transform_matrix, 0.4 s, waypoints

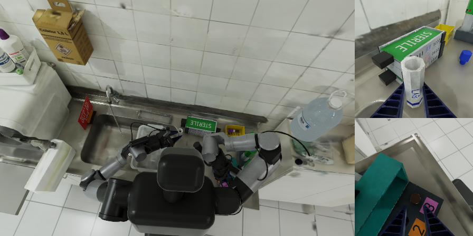R 143 -291 80, -36 -53 -77, -83 56 0, 28. L 397 -16 77, 51 -82 -26, -85 -52 0, 28. Camera -109 -14 1239, 47 1 -88, 5 -100 1
right matrix: -0.432 -0.827 -0.359 0.143 -0.635 0.562 -0.530 -0.291 0.641 -0.001 -0.768 0.080; gripper: 0.028
left matrix: 0.140 -0.851 0.506 0.397 -0.218 -0.525 -0.823 -0.016 0.966 0.005 -0.258 0.077; gripper: 0.028

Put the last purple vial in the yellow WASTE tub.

right matrix: -0.431 -0.826 -0.363 0.133 -0.633 0.564 -0.531 -0.304 0.643 0.001 -0.766 0.062; gripper: 0.003
left matrix: 0.139 -0.852 0.506 0.397 -0.216 -0.524 -0.824 -0.015 0.967 0.005 -0.256 0.077; gripper: 0.014
